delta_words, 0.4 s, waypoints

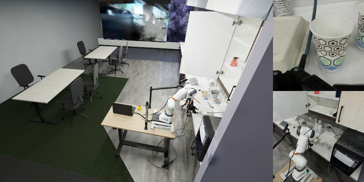R 1036 1539 1760, 90 34 -29, -33 9 -94, 88. Camera 1646, 0 54 84, 100 0 0

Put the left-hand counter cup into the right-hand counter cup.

R right 36 down 43 near 10 tipaway 0
